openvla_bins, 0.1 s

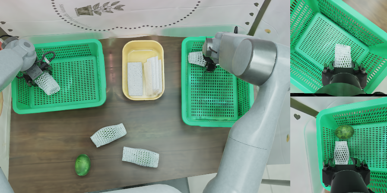R 242 -148 1326, 1 -2 100, -5 100 2, 68. L -401 -67 1331, 1 23 97, -74 66 -15, 64. Camera 1325, 0 -22 -98

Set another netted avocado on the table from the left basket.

132 142 115 124 131 129 190 129 126 124 128 128 128 131
